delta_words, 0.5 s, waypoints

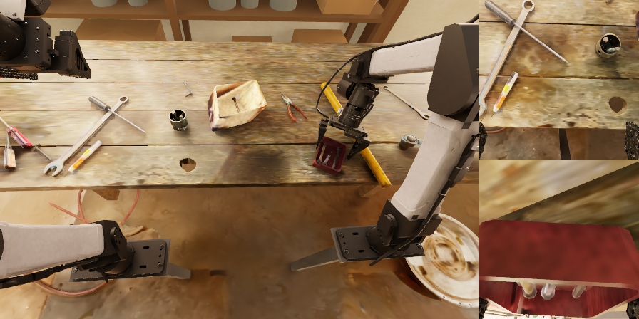R 302 530 356, -22 86 -45, 90 1 -43, 94. L -313 248 323, -1 89 46, 100 -1 5, 94. Camera 560, 2 86 51, 100 -3 0

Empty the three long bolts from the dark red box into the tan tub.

R left 2 down 11 away 2 tipnear 1 L right 0
